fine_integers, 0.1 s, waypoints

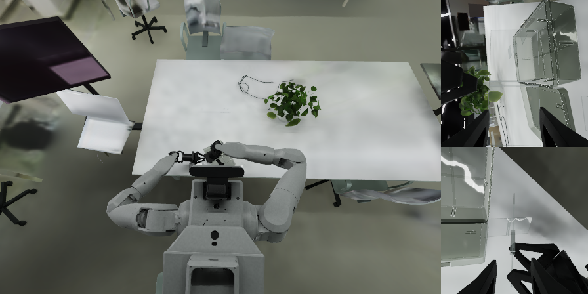R 392 82 159, -6 31 -95, -64 72 28, 32. L 414 125 115, 7 -95 -29, -4 29 -96, 46. Camera 1 -17 1339, 38 2 -92, 3 -100 -1
39169,8245,15922,-10480,28632,4892,3185,41355,12526,11534,-1153,25000,-18484,4649

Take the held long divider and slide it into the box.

39461,8271,16245,-10223,28639,4901,3158,41920,12840,11898,-1255,24923,-18300,4114
